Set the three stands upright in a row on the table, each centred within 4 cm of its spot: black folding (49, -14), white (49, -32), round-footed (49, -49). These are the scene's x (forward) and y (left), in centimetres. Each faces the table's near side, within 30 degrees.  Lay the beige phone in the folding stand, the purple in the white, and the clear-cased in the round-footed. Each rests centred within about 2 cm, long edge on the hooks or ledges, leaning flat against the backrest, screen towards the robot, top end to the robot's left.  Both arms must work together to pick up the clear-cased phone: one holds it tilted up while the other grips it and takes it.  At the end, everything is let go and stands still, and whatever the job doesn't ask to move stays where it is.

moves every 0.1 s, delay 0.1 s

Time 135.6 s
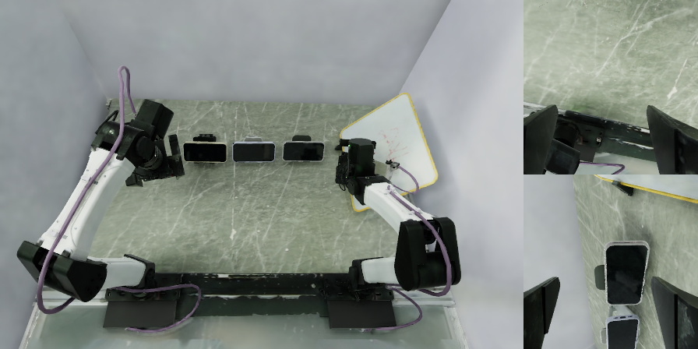C558 R578705399525556579501581442087 L443679356488591541596500527086

hold
hold
hold
hold
hold
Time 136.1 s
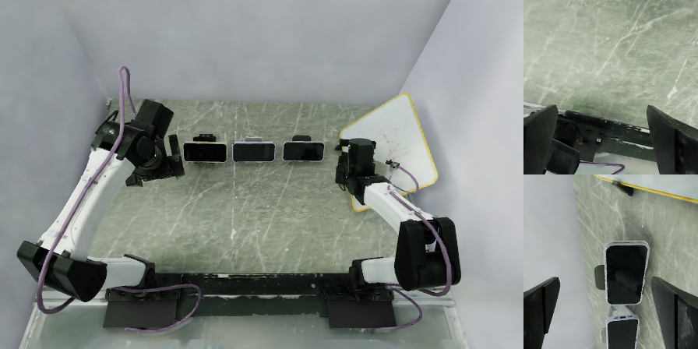C558 R578705399525556579501581442087 L443679356488591541596500527086

hold
hold
hold
hold
hold
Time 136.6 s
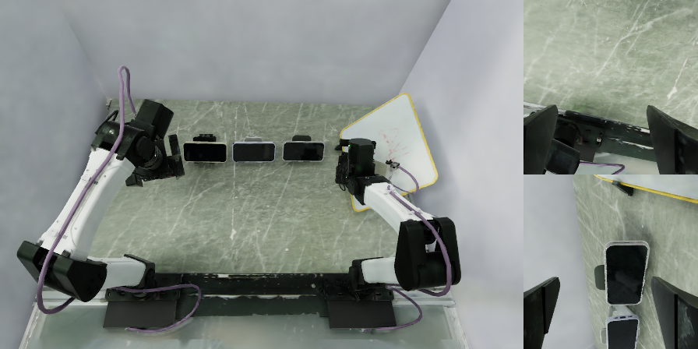C558 R578705399525556579501581442087 L443679356488591541596500527086

done
